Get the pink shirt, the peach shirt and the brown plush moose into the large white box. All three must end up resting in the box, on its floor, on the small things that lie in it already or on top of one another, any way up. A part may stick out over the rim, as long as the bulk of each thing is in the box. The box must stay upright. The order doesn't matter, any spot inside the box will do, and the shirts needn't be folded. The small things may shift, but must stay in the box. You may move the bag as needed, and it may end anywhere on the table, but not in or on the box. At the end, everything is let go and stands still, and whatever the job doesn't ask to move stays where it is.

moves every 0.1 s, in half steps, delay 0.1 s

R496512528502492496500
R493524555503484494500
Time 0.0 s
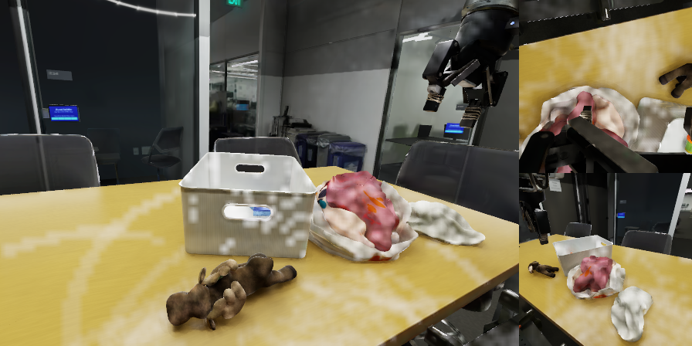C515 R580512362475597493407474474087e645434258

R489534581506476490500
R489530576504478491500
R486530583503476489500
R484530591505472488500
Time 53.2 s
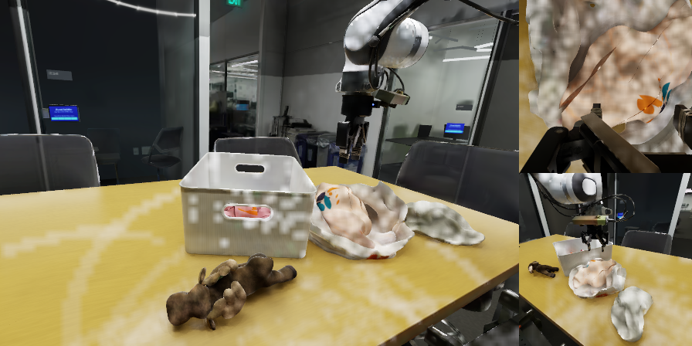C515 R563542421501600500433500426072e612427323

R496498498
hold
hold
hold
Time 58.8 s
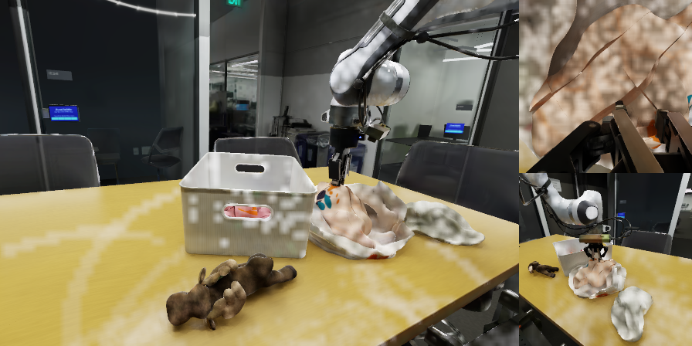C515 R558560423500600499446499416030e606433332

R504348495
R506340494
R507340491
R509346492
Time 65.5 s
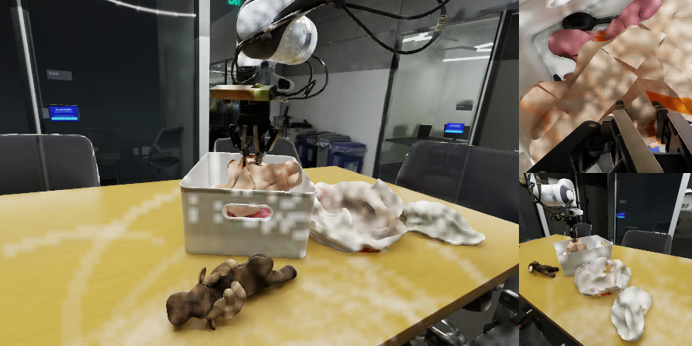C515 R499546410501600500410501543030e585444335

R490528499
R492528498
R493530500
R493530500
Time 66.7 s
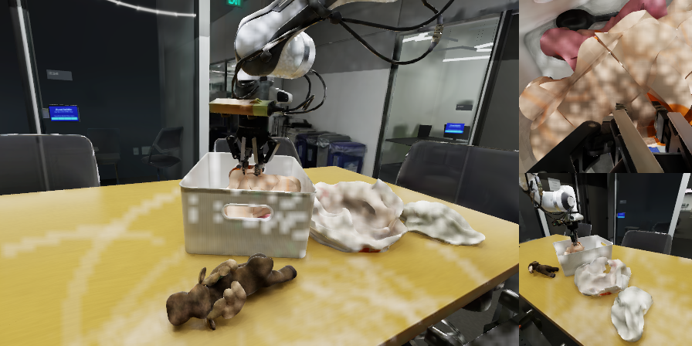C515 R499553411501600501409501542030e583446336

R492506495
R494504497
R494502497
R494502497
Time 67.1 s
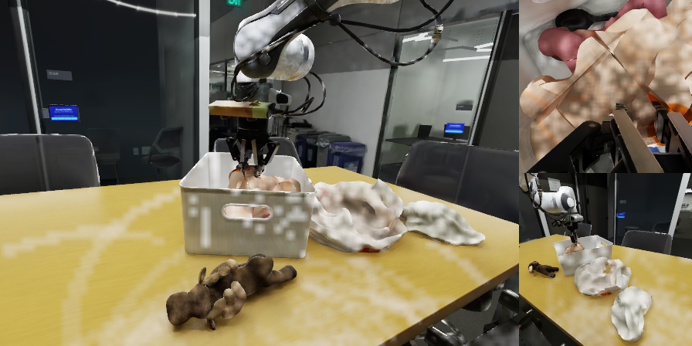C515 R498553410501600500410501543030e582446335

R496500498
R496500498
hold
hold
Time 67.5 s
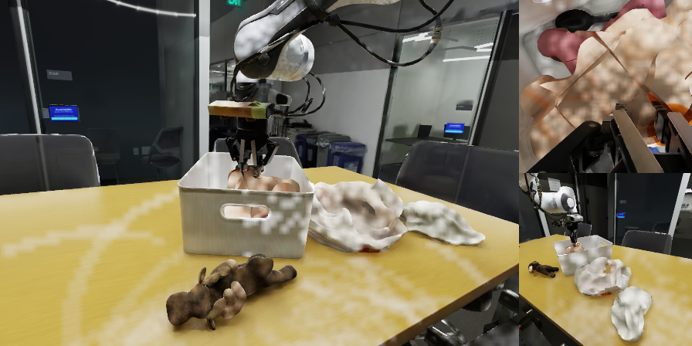C515 R498553410500600500410500543030e582447335

hold
hold
hold
hold
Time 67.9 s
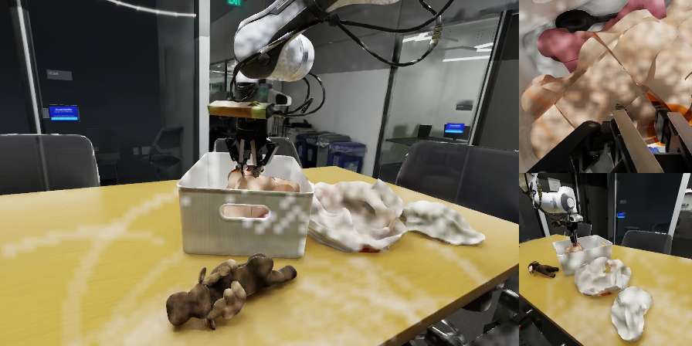C515 R498554410500600500410500543030e582447335

hold
hold
hold
R500498500500500500540
R500498500500500500540
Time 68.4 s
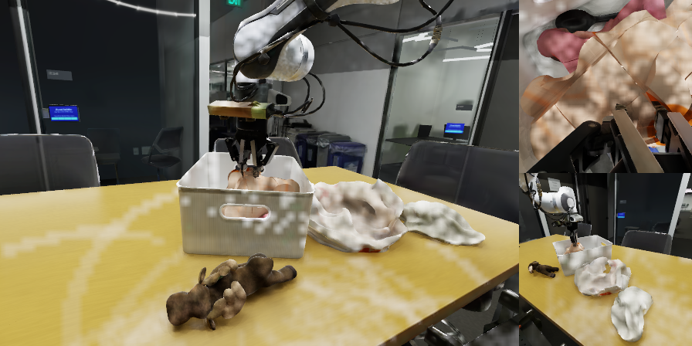C515 R498554410500600500410500543030e582447335

R500498500500500500540
R503498501500500500540
R504498502500500500533
R505498504500500500524
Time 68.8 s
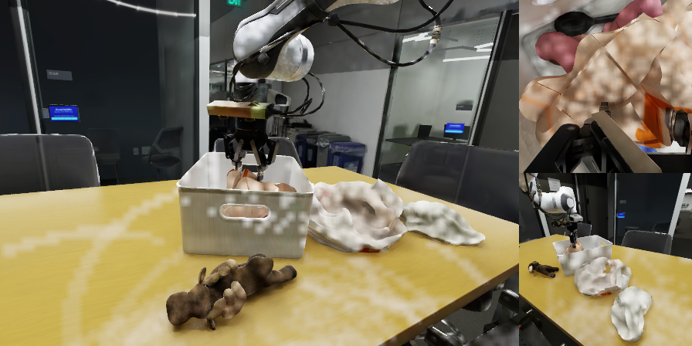C515 R497554410500600500410500543067e582447335

R505498504499500498514
R504498502499500498505
R504498502
R504498502
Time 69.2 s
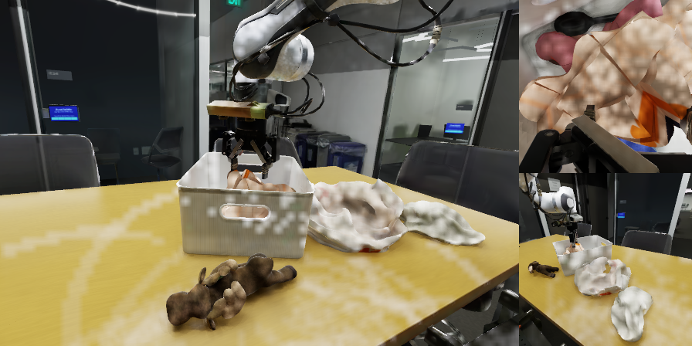C515 R497554410500600500410500543082e582447335

R504498502
R504498502
R503498501
R503500501
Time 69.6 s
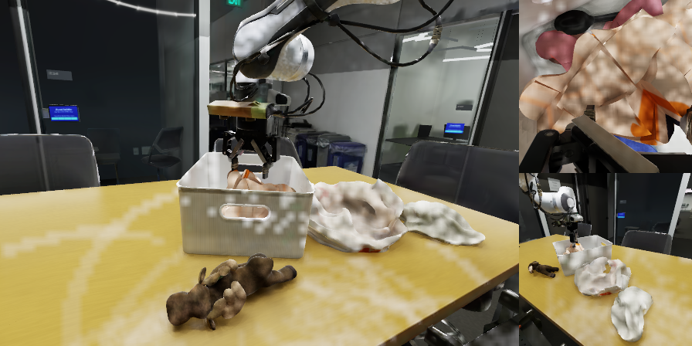C515 R498553410500600500410500543082e582447335

hold
hold
hold
hold
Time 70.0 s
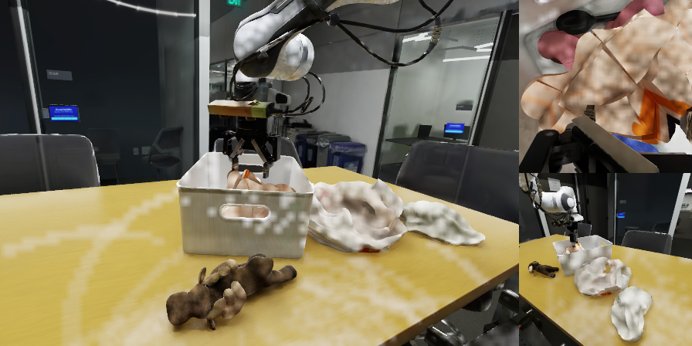C515 R498554410501600500410501543082e582446335

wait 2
R501462497
R501424497
R503392466502506503500
R508374435503510505500
R511402405503514505500
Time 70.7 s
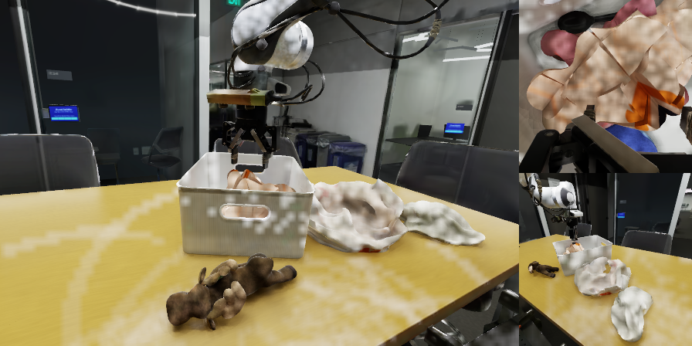C515 R497543410500600500410500543082e584444333

R516438381503518505500
R522472371503520505500
R524492398503518505500
R525500404506518506500
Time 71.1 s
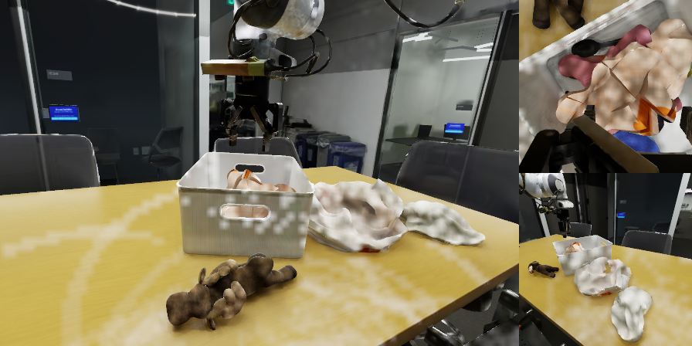C515 R497534395499600501413498549082e590436325

R526502406507520508500
R525500397508520509500
R523498412507516508500
R522496408507516508500
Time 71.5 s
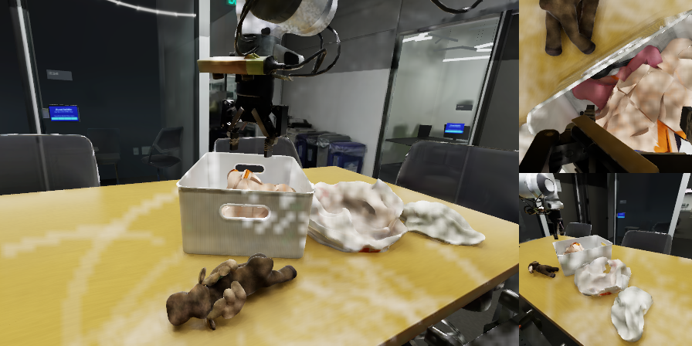C515 R498535383497600502417496555082e594432319

R524496407510518508500
R524498398510520508500
R523498417510516508500
R525502416511516507500
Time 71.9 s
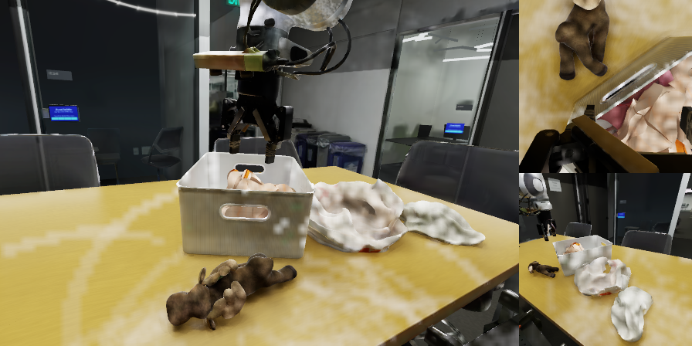C515 R498535370495600503421494561082e599428313

R526508415511518507500
R526512410511520507500
R524510423510516508500
R524518437509512507500
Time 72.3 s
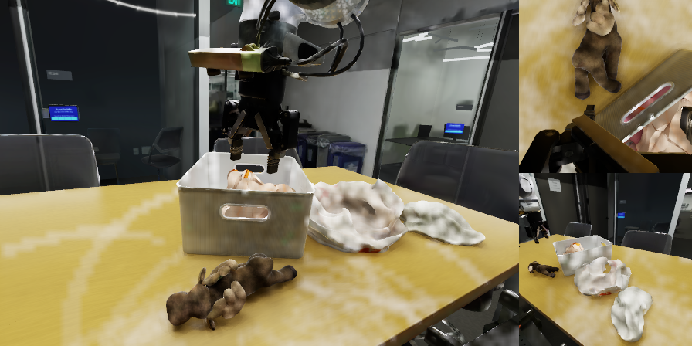C515 R499536359493600505426491567082e603426309

R522524455509508507500
R521528465508508505500
R517528469508506505500
R514524473508506505500
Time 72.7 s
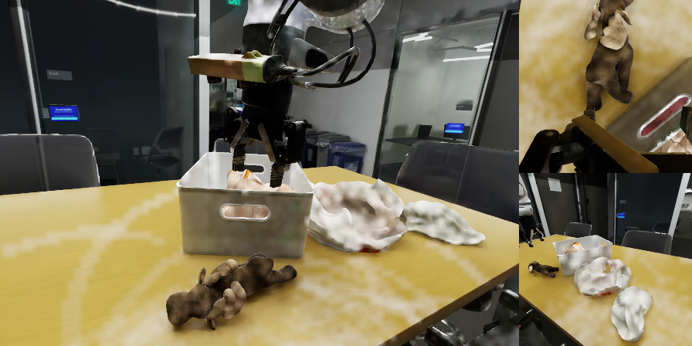C515 R500540353492600506428490569082e605425307

R511518475508504505500
R512516477508504505500
R510514478508504505500
R511514480508504505500
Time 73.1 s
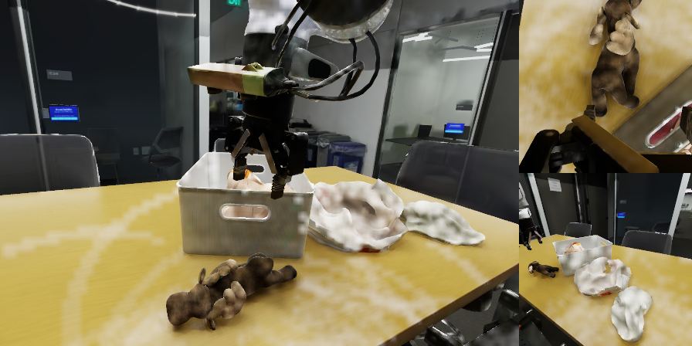C515 R501543350492599507428490569082e605425306

R511514480508504505500
R510508485508504505500
R509504488505502504500
R508502490505502504500
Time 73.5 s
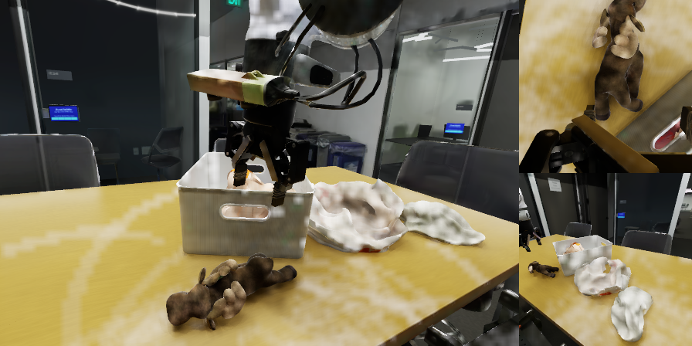C515 R501545349492599507429489570082e605425306

R508500493505502504500
R508500493505502504500
R508500493505502504500
R509500492505502504500
R508498493
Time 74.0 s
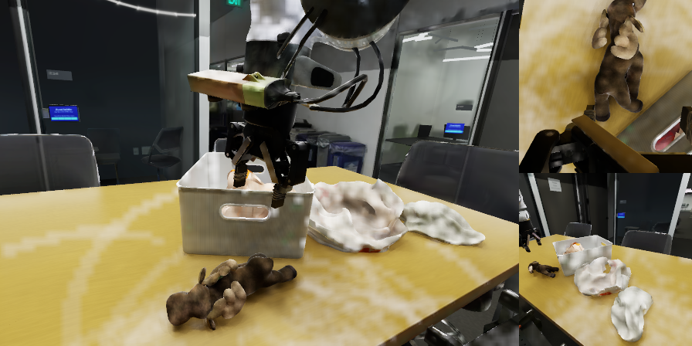C515 R501545349491599508429488570082e605425306

R507496496
R504496500
hold
hold
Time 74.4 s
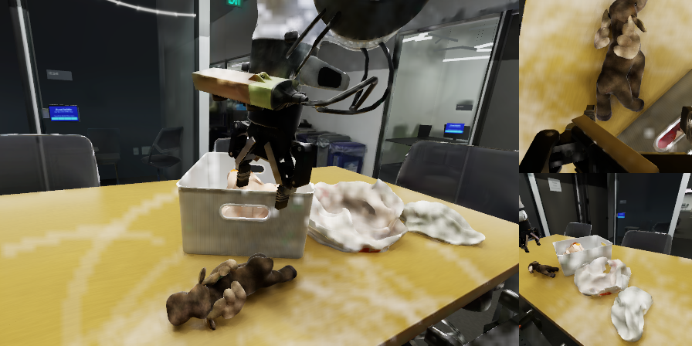C515 R502544348490599510430486570082e607425305

R498502504
R498502504
R498502504
R498502504
R498502504
R497502502
R497502502
R497502502
R497502502
R488532500499500498505
R479560496499500498505
R473586493
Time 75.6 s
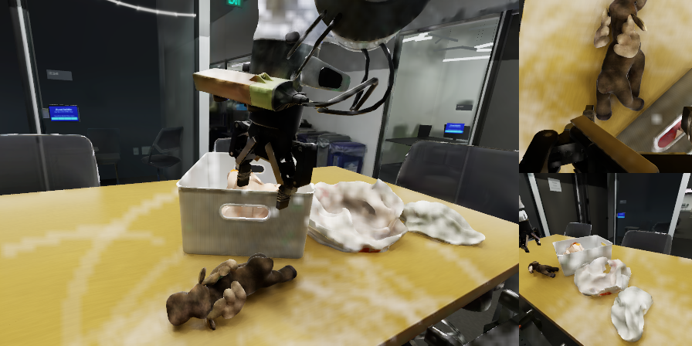C515 R502546348490599510430486570087e605425306

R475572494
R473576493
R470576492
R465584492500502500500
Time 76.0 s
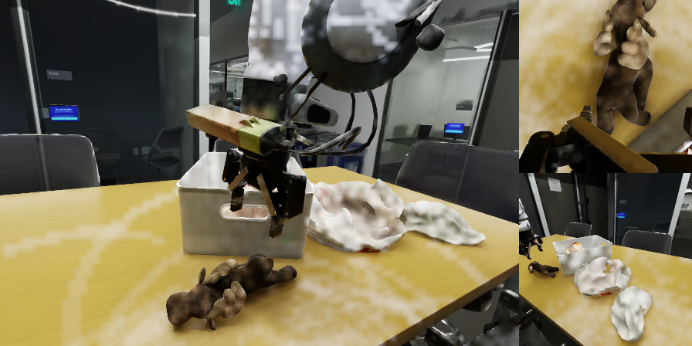C515 R500558347491599509430487570087e598428310

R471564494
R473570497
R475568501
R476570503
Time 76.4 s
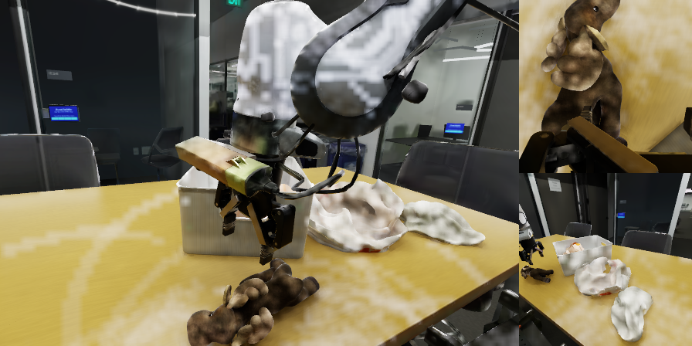C515 R497569346491599509430487570087e590432313

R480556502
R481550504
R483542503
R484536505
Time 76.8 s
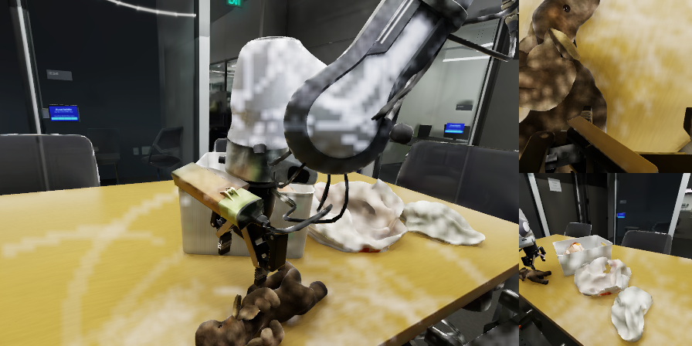C515 R496578347491599509430487570087e585436316

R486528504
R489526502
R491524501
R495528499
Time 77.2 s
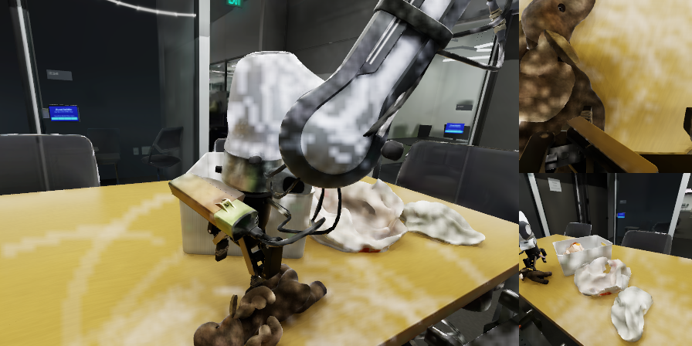C515 R494580348491599510430487570087e582438317

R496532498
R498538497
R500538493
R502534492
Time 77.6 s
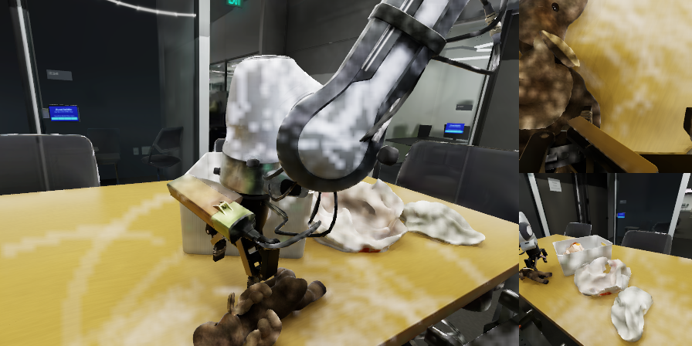C515 R493582349490599510430486570087e581439317

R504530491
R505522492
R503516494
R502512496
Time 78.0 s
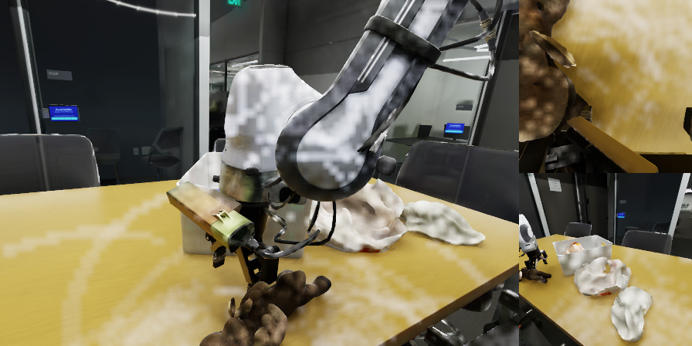C515 R494584348491599509430487570087e579440318

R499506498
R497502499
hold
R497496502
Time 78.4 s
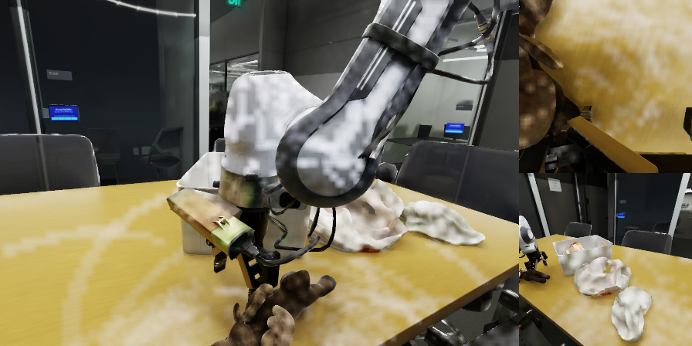C515 R494586347491599509430487570087e579441318

R498496501
R498496501
R498496501
hold
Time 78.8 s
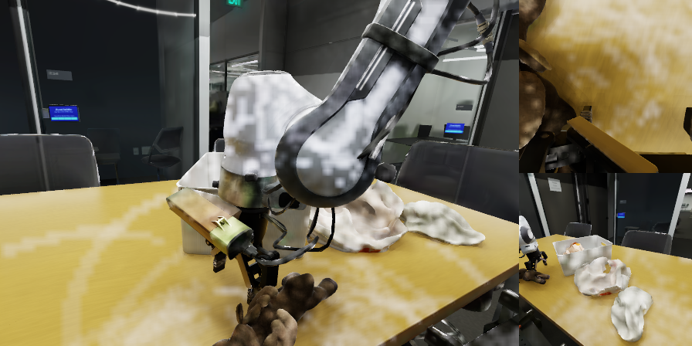C515 R494586347491599509430487571087e579441318

hold
hold
hold
hold
